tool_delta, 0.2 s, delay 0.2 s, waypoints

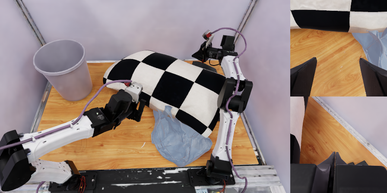R 287 703 786, -74 29 60, 64 1 77, 0. L -42 684 421, 42 50 76, 87 2 -50, 70. Camera 868, 0 82 57, 100 -1 0

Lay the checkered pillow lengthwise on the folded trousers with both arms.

R447485523513495496500 L513554530498507499501
